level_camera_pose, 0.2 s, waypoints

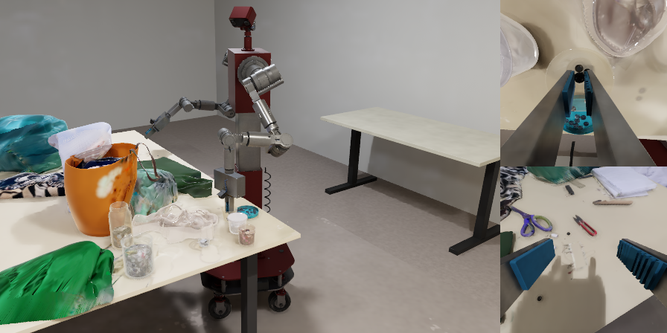R -614 735 2569, -75 65 -13, -17 0 99, 74. L -84 796 1656, -1 100 -1, -67 1 74, 12. Base. Head 51 47. Camera 843, 0 34 94, 100 0 0
R347684892425565487483500599074 L479699664499600499433501574012 B500500500 E500500

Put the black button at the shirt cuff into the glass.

L480693664500600500433500574021 B500500499 E499500
